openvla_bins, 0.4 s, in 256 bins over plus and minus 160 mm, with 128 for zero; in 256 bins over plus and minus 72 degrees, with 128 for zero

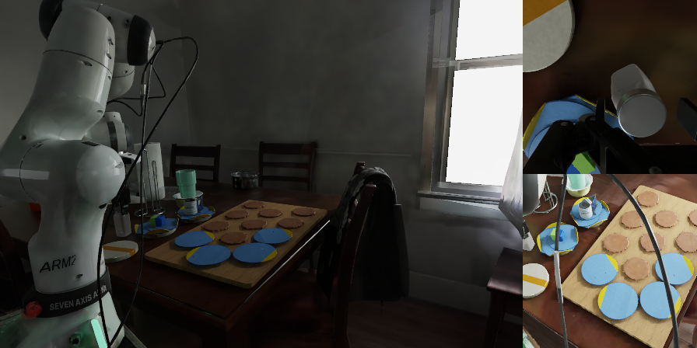R -501 133 1126, 4 98 21, -72 -12 69, 71. Camera 437, -4 -98 -21

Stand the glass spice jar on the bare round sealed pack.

128 128 128 128 128 128 205
